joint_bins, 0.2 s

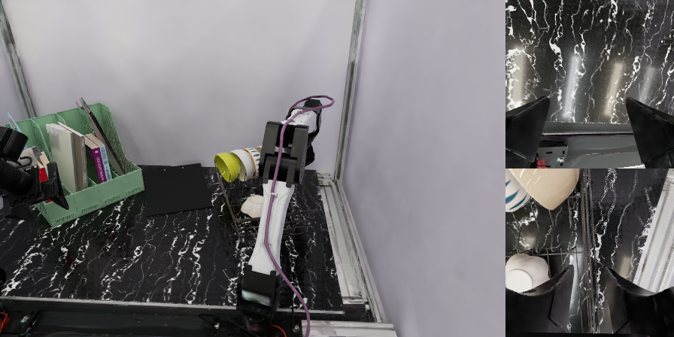R joints -16 127 118 -46 -20 -22, 532 -412 153, 62 17 -77, 22 -97 -3, 39. L joints -14 50 50 -53 -1 -31, 210 240 182, 60 -13 -79, 20 -93 30, 92. Camera -547 -319 732, 87 4 -48, 4 -100 0

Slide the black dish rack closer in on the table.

128 132 133 128 127 125 107 128 128 128 128 128 128 255
